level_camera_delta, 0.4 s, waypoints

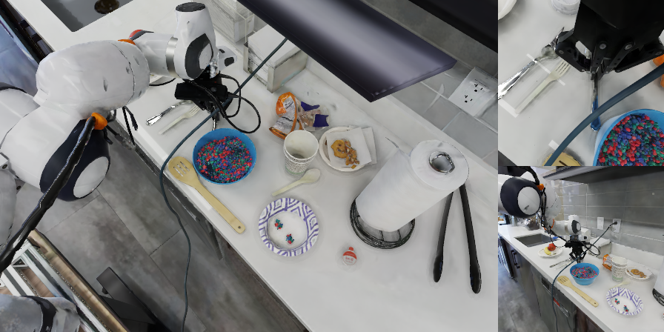R -98 856 604, 10 98 -20, 98 -14 -17, 12. Camera 876, 0 89 45, 100 0 0

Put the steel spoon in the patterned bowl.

R488491505500517500488
